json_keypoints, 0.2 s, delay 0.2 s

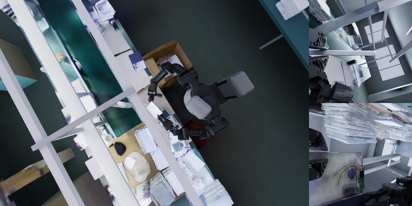R 424 -175 176, 56 79 26, -33 -8 94, 15. L 368 -88 308, 21 -98 -1, -92 -20 -33, 10. Camera 383 -145 1529, -3 -5 -100, -86 52 0
{"right": {"points": [356.5, -268.8, 145.2, 429.7, -173.3, 159.9, 418.4, -176.0, 192.5]}, "left": {"points": [342.6, 28.9, 308.5, 353.9, -91.4, 302.8, 381.8, -85.4, 312.6]}}

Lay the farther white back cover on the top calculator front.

{"right": {"points": [342.7, -288.4, 139.4, 417.2, -192.3, 149.5, 402.9, -195.7, 190.9]}, "left": {"points": [342.3, 28.8, 308.3, 358.6, -90.4, 304.3, 377.1, -86.4, 310.9]}}
